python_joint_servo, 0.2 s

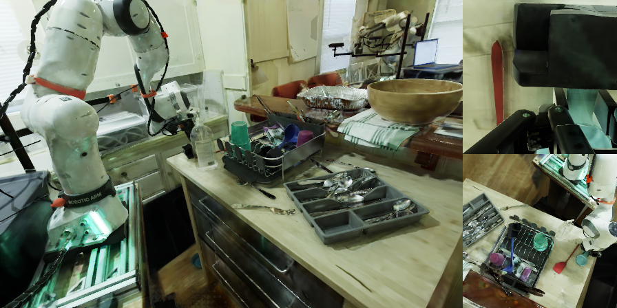R joints 33 31 12 -124 -44 159 77, 401 424 34, 20 2 -98, -12 99 -1, 24. Camera 203 -671 490, 30 85 -43, 92 -38 -10
arm.servo_j([0.579, 0.541, 0.213, -2.163, -0.768, 2.775, 1.339])
arm.gripper.move(0.024)

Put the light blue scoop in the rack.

arm.servo_j([0.549, 0.498, 0.251, -2.178, -0.726, 2.743, 1.301])
arm.gripper.move(0.000)
